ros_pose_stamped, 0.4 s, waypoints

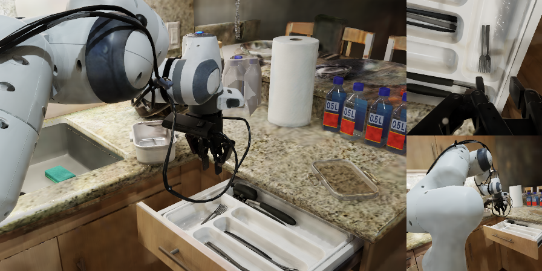R 708 302 42, 12 -1 -99, -12 99 -2, 32. Camera -6 -350 553, 66 63 -40, 69 -72 0
pose: {position: {x: 0.7081, y: 0.3016, z: 0.0416}, orientation: {x: -0.063, y: 0.996, z: -0.008, w: 0.062}}
gripper: {position: 0.0325}

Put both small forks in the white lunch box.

pose: {position: {x: 0.7058, y: 0.2934, z: -0.0667}, orientation: {x: -0.071, y: 0.995, z: 0.007, w: 0.071}}
